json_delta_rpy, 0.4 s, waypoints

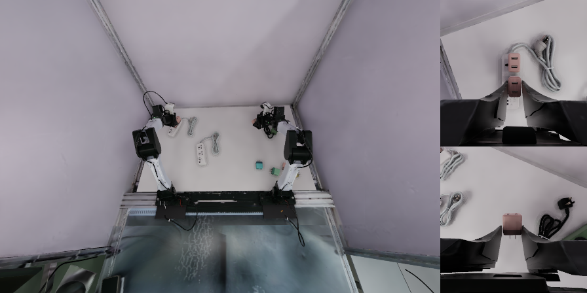R 489 -236 111, 65 57 -50, 58 -80 -16, 41. L 539 359 80, 71 -25 -66, -33 -94 0, 26. Camera -190 -9 958, 50 3 -86, 0 -100 -4

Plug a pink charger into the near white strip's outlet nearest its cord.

{"right": {"position": {"x": -32.6, "y": 164.8, "z": 40.2}, "rotation": {"roll": 14.2, "pitch": -11.5, "yaw": 19.7}, "grip": 0.34}, "left": {"grip": 0.14}}
